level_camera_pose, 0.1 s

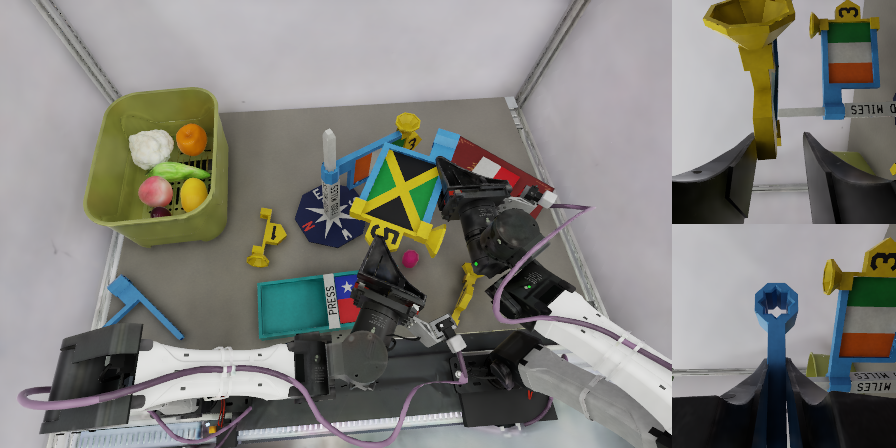R 186 509 370, -6 1 100, -1 100 -1, 14. L 66 521 216, 41 1 91, -4 100 1, 40. Camera 816, -1 89 45, 100 1 0
R546627343494501600499600499014 L517630304541501591496600501040

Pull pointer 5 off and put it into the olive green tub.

R546627343494501600499600499000 L518627308540497592500600503040
